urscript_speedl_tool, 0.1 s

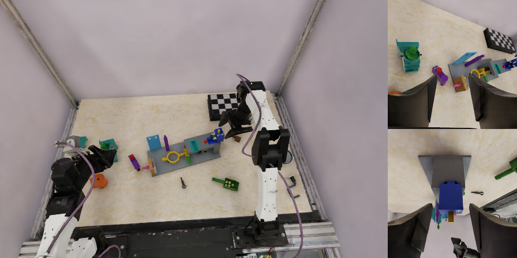R 137 833 561, -26 96 -8, 30 0 -95, 66. L -330 748 402, 16 26 95, 88 -47 -2, 58. Camera 983, 0 83 56, 100 0 0

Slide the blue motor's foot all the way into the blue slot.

speedl(in_tool([0.003, -0.002, -0.006, 0.01, 0.02, -0.01]), a=5) # right
rq_move(66) # right
speedl(in_tool([0.000, 0.000, 0.000, 0.00, 0.00, 0.00]), a=5) # left
rq_move(90) # left
